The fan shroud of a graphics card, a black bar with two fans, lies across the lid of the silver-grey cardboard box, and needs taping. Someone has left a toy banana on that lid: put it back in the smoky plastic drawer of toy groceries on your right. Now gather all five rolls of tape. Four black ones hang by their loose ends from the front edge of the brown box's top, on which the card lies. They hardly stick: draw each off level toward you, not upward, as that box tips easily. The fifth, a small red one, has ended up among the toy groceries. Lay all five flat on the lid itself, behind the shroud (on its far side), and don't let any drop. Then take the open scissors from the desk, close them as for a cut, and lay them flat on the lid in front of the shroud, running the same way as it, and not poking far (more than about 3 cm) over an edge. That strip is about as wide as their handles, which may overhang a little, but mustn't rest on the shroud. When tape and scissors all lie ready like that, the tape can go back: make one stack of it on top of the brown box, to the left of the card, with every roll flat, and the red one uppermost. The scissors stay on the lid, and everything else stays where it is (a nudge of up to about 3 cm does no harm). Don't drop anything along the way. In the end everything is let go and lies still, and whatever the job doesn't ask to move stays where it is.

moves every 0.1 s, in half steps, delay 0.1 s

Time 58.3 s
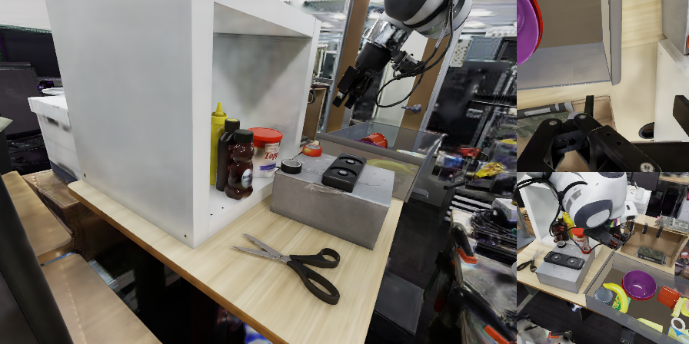C524 R567526434467593519432491427075e643417332

R500492674523496511500
R490492676523494515500
R486492677523494517500
R486492679523494517500
R486494675523494515500
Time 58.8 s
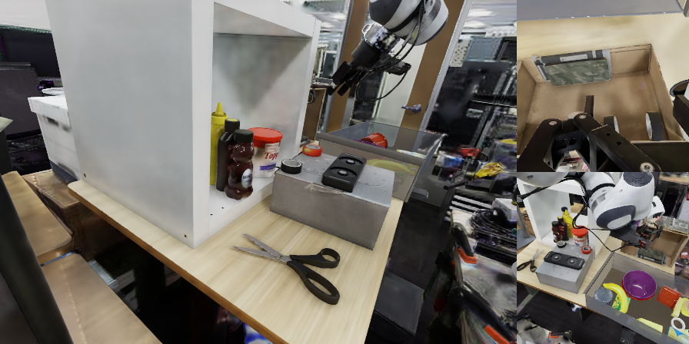C524 R567520463458584534433496426075e638419346

R486496670521494515500
R488500644517494511500
R487504621516494509500
R489510582510496505500
R491514552506496502500
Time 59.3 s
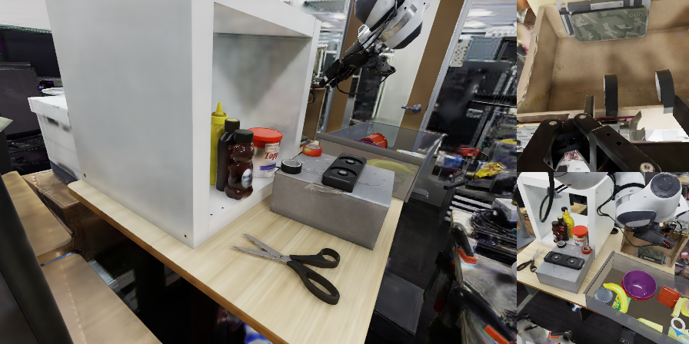C524 R565516487450575543433499426075e634424360

R494516532
R499516522
R501516518
R505516518
R505516516
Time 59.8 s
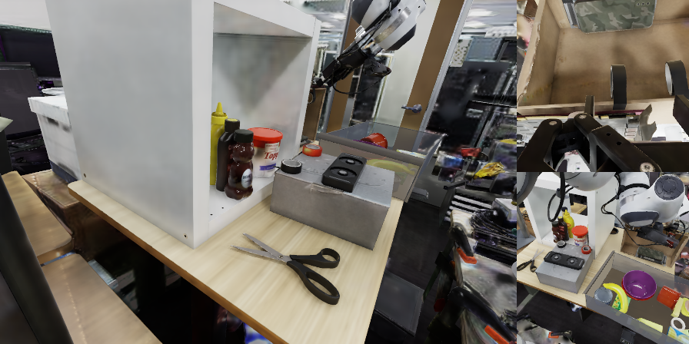C524 R564516490449574544434499425075e633426363

R503512512
R500508506
hold
R496496498
R498496496
